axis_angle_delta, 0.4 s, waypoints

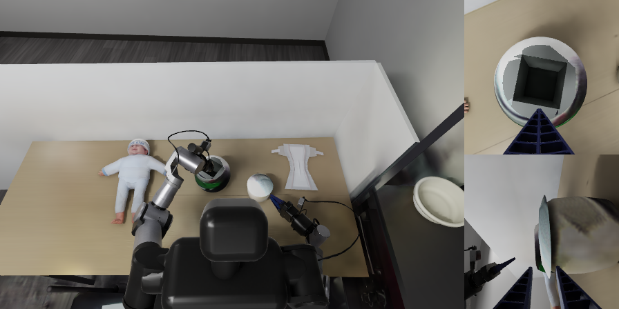R 399 -233 118, 81 58 -6, -5 -3 -100, 28. L 533 98 220, 45 -20 -87, -41 -91 0, 0. Camera -93 -20 1284, 54 -1 -84, -2 -100 0

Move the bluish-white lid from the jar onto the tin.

right position: 2.0 1.5 0.2; rotation: 0.76 -0.64 0.11 0.3; gripper: 2.8
left rotation: -0.58 -0.80 0.16 0.1
